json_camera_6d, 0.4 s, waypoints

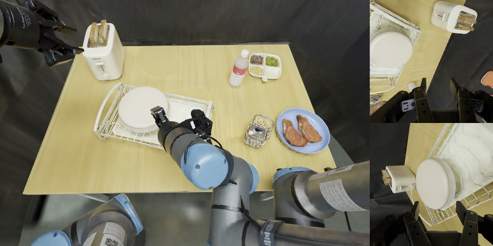R -82 0 607, -39 -27 88, 34 85 41, 67. L -279 -207 481, 28 -20 94, -32 -94 -10, 45. Camera 745, 0 -48 -88
{"right": {"position": [-0.082, 0.000, 0.607], "rotation": [0.854, -0.460, 0.241, 0.341, 0.846, 0.409], "gripper": 0.067}, "left": {"position": [-0.279, -0.207, 0.481], "rotation": [-0.905, 0.276, 0.325, -0.323, -0.941, -0.102], "gripper": 0.045}}

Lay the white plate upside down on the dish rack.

{"done": true}
